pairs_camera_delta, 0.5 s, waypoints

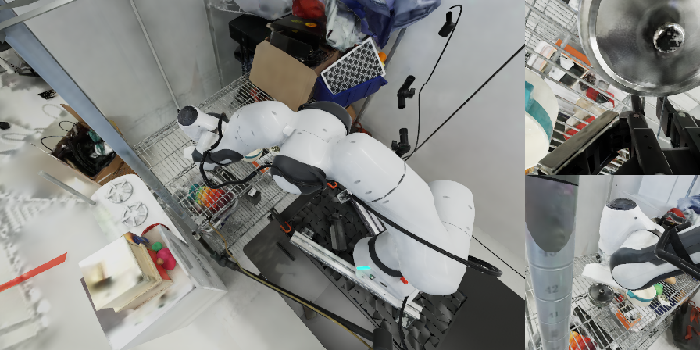R -220 -128 1089, 4 17 98, -99 -11 6, 20. Camera 961, 0 -46 -89

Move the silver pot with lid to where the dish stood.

position x=+1 y=+0 z=-3 rotation rx=+0.1 ry=+0.0 rz=-0.3 grip=-20
